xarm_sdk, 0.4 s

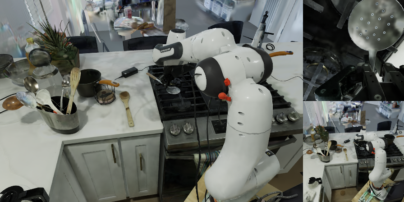R 561 -337 78, 14 -2 -99, 19 98 1, 13. Camera 6 438 756, 50 -58 -65, -75 -66 0
arm.set_servo_cartesian([560.5, -337.1, 77.7, 179.5, 8.2, 168.8])
arm.set_gripper_position(130)

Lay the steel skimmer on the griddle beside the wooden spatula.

arm.set_servo_cartesian([515.1, -391.3, 90.6, 180.7, 11.2, 158.5])
arm.set_gripper_position(1)
